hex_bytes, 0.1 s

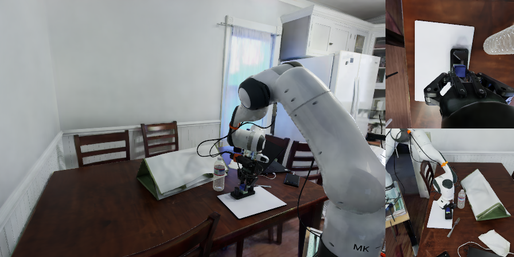R 292 538 965, -19 98 -11, -48 1 88, 32. Camera 588, 0 21 98, 100 -2 0

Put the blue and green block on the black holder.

800800800800800800FE9
